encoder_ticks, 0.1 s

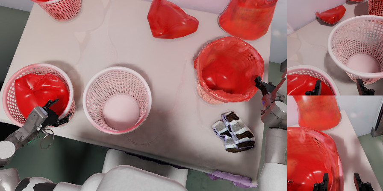R joints 15 38 -13 -76 57 34 -16, 579 -419 289, 74 -5 -67, -23 -96 -18, 48. L joints 47 11 -43 -119 -4 2 -60, 276 362 354, 76 -39 -51, -54 -82 -17, 69. Camera 109 5 1355, 27 6 -96, 21 -98 0
2221,2485,1904,1183,2695,2440,1869,48,2581,2175,1557,694,2008,2072,1365,69

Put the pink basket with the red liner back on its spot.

2228,2477,1891,1206,2685,2424,1880,49,2581,2175,1557,694,2008,2072,1365,70
